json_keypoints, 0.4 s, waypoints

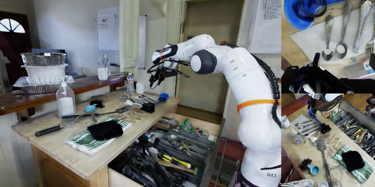R 753 -367 148, 41 -4 -91, 12 99 0, 84. Camera 15 626 464, 64 -71 -30, -74 -67 2
{"arm": {"points": [704.0, -361.3, 257.1, 747.3, -418.3, 147.6, 759.3, -315.0, 148.0]}}

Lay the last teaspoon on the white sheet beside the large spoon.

{"arm": {"points": [695.6, -354.7, 263.3, 734.7, -412.8, 152.0, 744.7, -305.5, 151.6]}}
